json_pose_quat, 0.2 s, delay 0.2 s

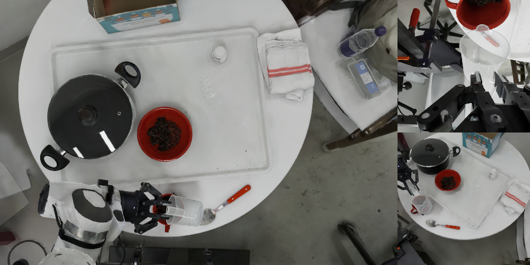R 354 4 193, -10 -76 -64, 99 -9 -4, 24. Camera 456 -77 1485, 8 1 -100, 4 -100 0
{"arm": {"position": [0.354, 0.004, 0.193], "rotation": [0.272, 0.663, 0.616, -0.326], "gripper": 0.024}}

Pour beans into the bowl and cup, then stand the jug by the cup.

{"arm": {"position": [0.364, 0.007, 0.221], "rotation": [0.096, 0.668, 0.728, -0.120], "gripper": 0.000}}
